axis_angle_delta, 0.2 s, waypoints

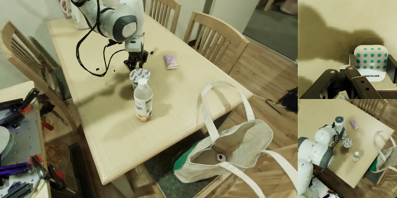R 617 151 17, 1 0 -100, 97 24 1, 44. Camera 358 -423 556, 31 54 -78, 87 -50 0

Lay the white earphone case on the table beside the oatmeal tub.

position: -0.1 0.2 0.0; rotation: -0.24 0.64 -0.73 0.7; gripper: 0.4
